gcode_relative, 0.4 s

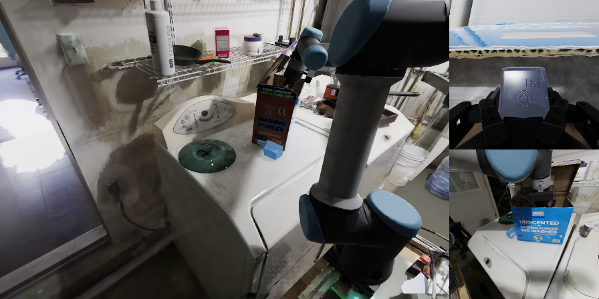R 576 -266 176, 26 6 -97, -45 89 -6, 57. Camera -19 537 558, 64 -51 -57, -61 -79 2

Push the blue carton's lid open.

G91 G1 X0.0 Y0.1 Z-0.8 A0.5 B-0.1 C0.0 S84.5
